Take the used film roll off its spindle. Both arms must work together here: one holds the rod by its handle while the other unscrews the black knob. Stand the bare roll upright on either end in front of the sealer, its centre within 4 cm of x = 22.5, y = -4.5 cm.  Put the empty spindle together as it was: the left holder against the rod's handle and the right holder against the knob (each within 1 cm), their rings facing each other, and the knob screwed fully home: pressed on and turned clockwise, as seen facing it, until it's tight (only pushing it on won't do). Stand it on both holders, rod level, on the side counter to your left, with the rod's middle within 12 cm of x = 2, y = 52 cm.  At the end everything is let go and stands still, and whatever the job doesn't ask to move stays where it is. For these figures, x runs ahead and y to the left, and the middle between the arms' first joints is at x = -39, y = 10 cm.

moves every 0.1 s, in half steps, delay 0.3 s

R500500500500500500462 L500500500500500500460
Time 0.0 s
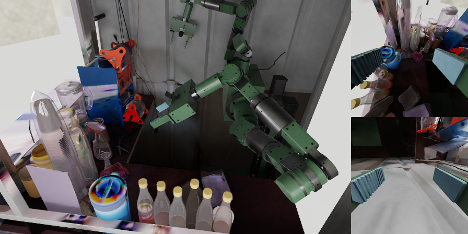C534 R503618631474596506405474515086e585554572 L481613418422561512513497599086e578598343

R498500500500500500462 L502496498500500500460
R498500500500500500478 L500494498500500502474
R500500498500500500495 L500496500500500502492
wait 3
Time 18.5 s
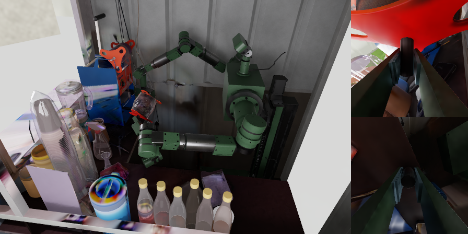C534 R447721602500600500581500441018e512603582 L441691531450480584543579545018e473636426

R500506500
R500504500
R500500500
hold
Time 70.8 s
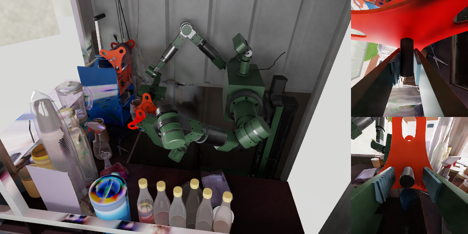C534 R461668527485514402401497514048e515588609 L452674489425519564532594510018e493595392

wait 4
R502500512500500496500e502498496
R505502540500502486500e506494486
R510498568497504474500e507492474
R512488582495504470500e509490470
R510482578497504474500e507492474
R507484550498502484500e506494482
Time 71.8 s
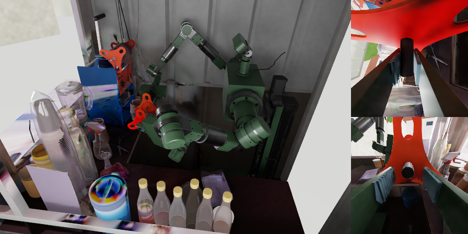C534 R462669535486515402402508516048e516587606 L452674489425519564532594510018e493595392

R502494520e502498492
hold
hold
hold
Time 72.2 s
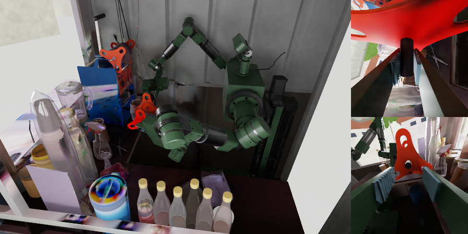C534 R464666546486515402404521517048e517585602 L452674489425519563532594510018e493595392

hold
Le500498504
L498500502500498498490e500494510
L494498504500494496490e498490516
L490498504502492494490e499486524
L488498506502490492490e497482534
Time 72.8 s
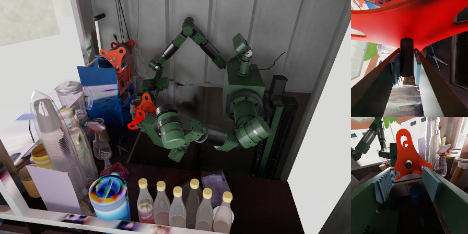C534 R464666546486515402404521517048e517586602 L452674489425519563532594510018e493595394

L488498508502488492490e497480542
L488500508502484492490e497478550
L488502506502482490490e497476556
L490504504502482488490e501472558
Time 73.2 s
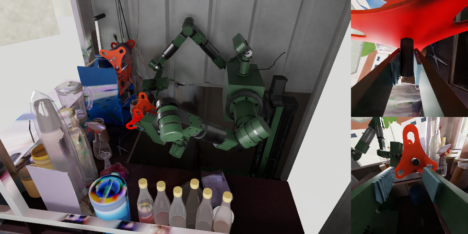C534 R464666546486515402404521517048e517586602 L450673490421522557536592514018e493591400

L492504504500480490490e504472564
L498508502500478490490e504472572
L502510498500478490490e508472574
L506512496498476490490e512474576
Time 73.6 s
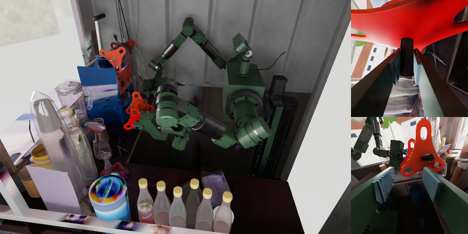C534 R464666546486515402404521517048e517586602 L447674491416528546541589521018e493586412

L510514492498476490490e514476578
L516516486496474492490e518478580
L520514482496474494490e520480582
L525516477494474494490e524482579
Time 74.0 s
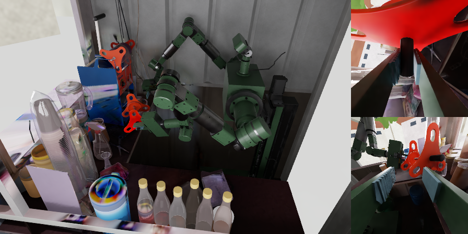C534 R464666546486515402404521517048e517586602 L449677490412536530544585528018e495581428

L529514471492474494490e526484577
L533512467492474496490e528488575
L535510461492474498490e528494575
L537510459490474500490e528496575
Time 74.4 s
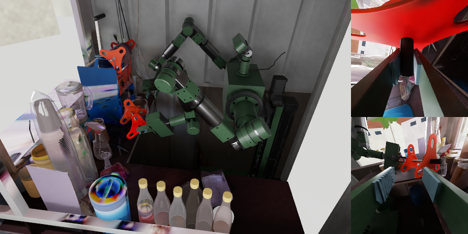C534 R464666546486515402404521517048e517586602 L454680484409541510542584533018e499577444

L537506457490476502490e528500571
L537504457490478502490e530500565
L537500457488478504490e529502559
L535496457488480504490e527504555
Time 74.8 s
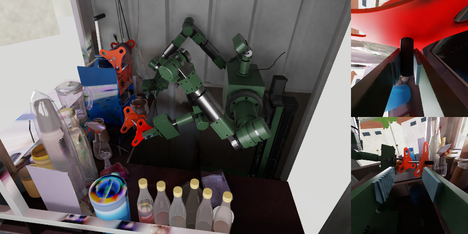C534 R464666546486515402404521517048e517586602 L461682475409541490535587536018e505576459

L533496461490484504490e525504545
L529494463492486504490e523504541
L525492469492488504490e521504536
L519492474492488504490e515506528
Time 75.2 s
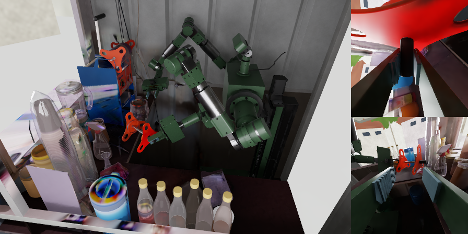C534 R464666546486515402404521517048e517586602 L469681467411537474528590533018e510576470

L516494482494492504490e511506522
L510496490e508504514
L504498496e504500506
hold
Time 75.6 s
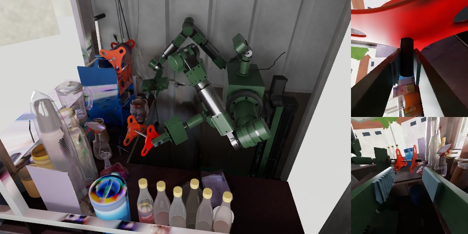C534 R464666546486515402404521517048e517586602 L473680461412533465523592531018e513577476

hold
hold
hold
hold
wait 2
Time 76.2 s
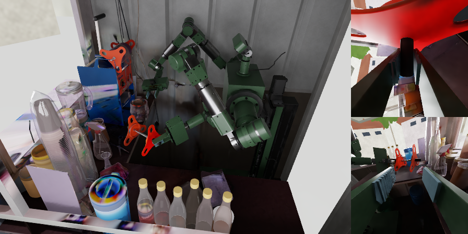C534 R464666546486515402404521517048e517586602 L473680461412533465522592531018e513579477

L502514488502492500490e484514500
L511548462508472498490e446550497
L530586431510450496490e410592494
L556608411506436496490e394628493
L578608408498434496490e402644490
L584588424492446496490e426634490
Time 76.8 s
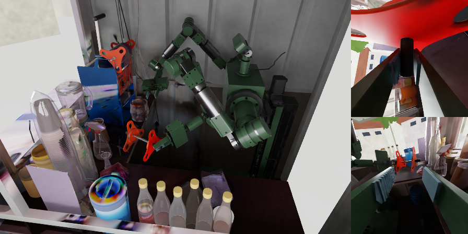C534 R464666546486515402404521517048e517586602 L476689453421535449515591539018e504589477

L561554453492468496490e458588493
L526522481496488496490e486534496
L504504498
hold
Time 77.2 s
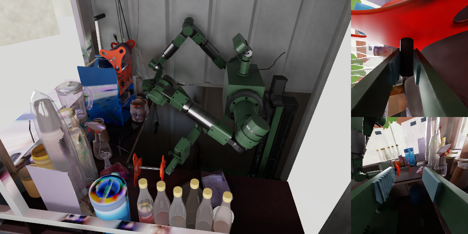C534 R464666546486515402404521517048e517586602 L491707437447534422501592539018e489611475

hold
hold
L500504500
L500506500
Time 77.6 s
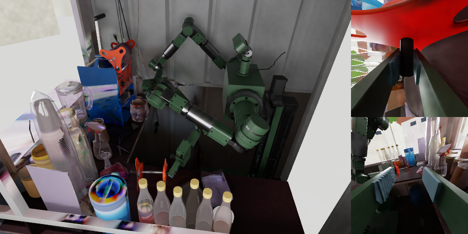C534 R464666546486515402404521517048e517586602 L492707437448534421501592539018e487615474

L500508500e482526480
L500508500e477532475
L502508498
L502508498
L500508500
L500508500e486526482
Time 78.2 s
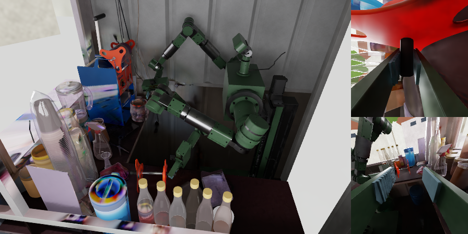C534 R464666546486515402404521517048e517586602 L492709436449534421501592539018e485619472

L500508500e483530478
L502508500
L502508500
L500508500
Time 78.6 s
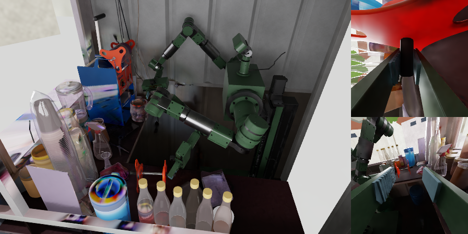C534 R464666546486515402404521517048e517586602 L492711436449534421501592539018e483622470

L500508500e490522486
L500508500e488526484
L502508500
L502508500
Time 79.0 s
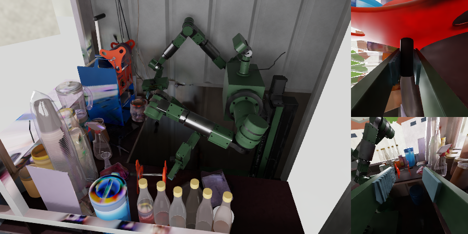C534 R464666546486515402404521517048e517586602 L491712437448534421501592539018e482625469

L500500500
L500500500
hold
hold
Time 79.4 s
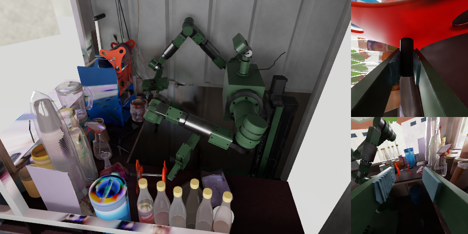C534 R464666546486515402404521517048e517586602 L491712436448533421500592538018e481627468

L500502500500500500526
L500502500500500500526
L502502500500500500517
hold
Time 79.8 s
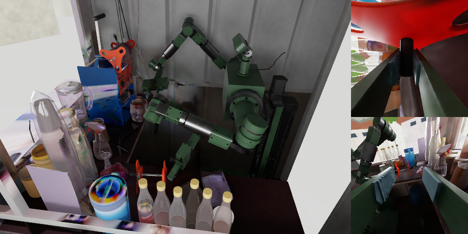C534 R464666546486515402404521517048e517586602 L491712437448533421500592539026e481627467

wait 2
L519474528
L537446557
L517430530488500508500
L492424492476500517500e512482518
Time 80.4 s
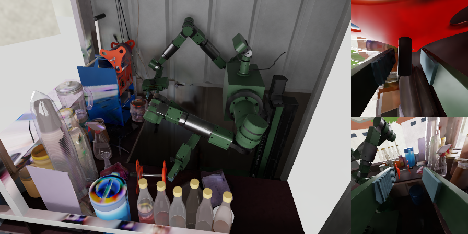C534 R464666546486515402404521517048e517586602 L494711438449534421501592539043e482626469

L490420486472500519500e514484518
L492420488472500517500
L496454494486500510500
L500490500
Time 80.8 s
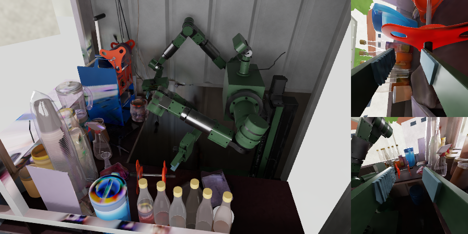C534 R464666546486515402404521517048e517586602 L495695441446517417492596526043e486621475

hold
hold
hold
hold
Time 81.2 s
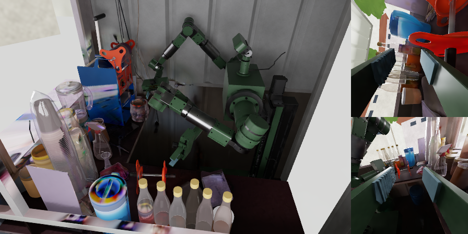C534 R464666546486515402404521517048e517586602 L494689440446509417487597520043e488618477

hold
hold
hold
hold
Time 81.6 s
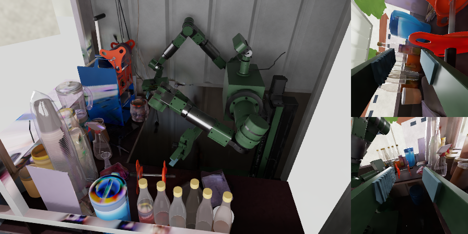C534 R464666546486515402404521517048e517586602 L494689440446509417487597520043e488618477

hold
hold
hold
hold
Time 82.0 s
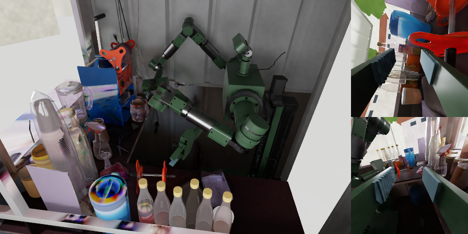C534 R464666546486515402404521517048e517586602 L494689440446509417487597520043e488618477

done
